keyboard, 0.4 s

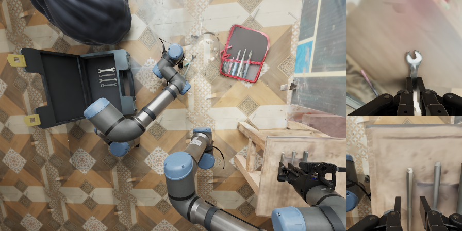R 361 620 -315, 0 100 0, 100 0 1, 26. L -87 1161 153, 0 100 0, -14 0 99, 8. Camera 1175, -11 97 -20, 99 12 0

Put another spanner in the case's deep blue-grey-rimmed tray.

R> x1 L> r17 s1 x7
